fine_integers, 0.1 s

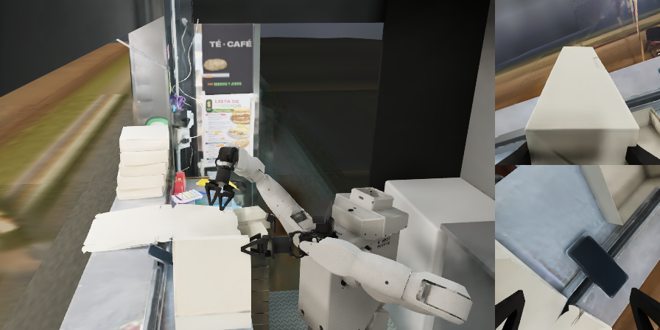R 432 -256 224, 46 35 -82, 74 37 57, 89. L 527 95 240, 89 -45 0, -42 -84 -35, 55. Base. Head -52 9. Camera 1194 1171 980, -50 -79 -34, -84 54 0
43214,-25633,22364,14303,24073,8187,8911,52684,9469,24036,19863,-8686,21602,5501,0,0,0,-9103,1588

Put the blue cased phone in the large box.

41996,-28115,21809,15798,22989,8400,8996,53851,11665,25136,19854,-7181,20815,5184,0,0,-3,-9104,1595
